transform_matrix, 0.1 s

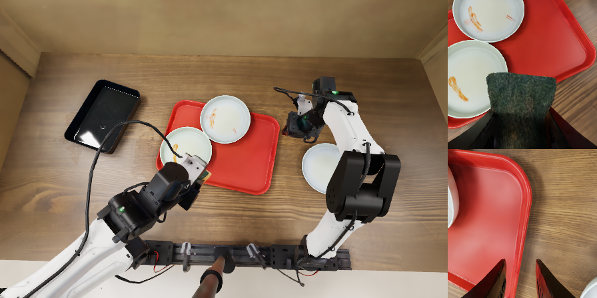R 388 -211 88, 7 34 -94, -4 -94 -34, 26. L 202 78 183, 51 -38 -77, -58 -82 1, 40. Camera 50 -14 874, 33 2 -94, 3 -100 -1
right matrix: 0.997 -0.042 0.070 0.388 -0.063 -0.939 0.337 -0.211 0.052 -0.340 -0.939 0.088; gripper: 0.026
left matrix: 0.636 -0.578 0.511 0.202 -0.440 -0.816 -0.375 0.078 0.634 0.014 -0.773 0.183; gripper: 0.040

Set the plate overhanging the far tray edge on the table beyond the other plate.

right matrix: 0.996 0.008 0.091 0.418 -0.021 -0.949 0.313 -0.178 0.089 -0.314 -0.945 0.093
left matrix: 0.636 -0.578 0.512 0.202 -0.439 -0.816 -0.376 0.077 0.634 0.014 -0.773 0.183; gripper: 0.000
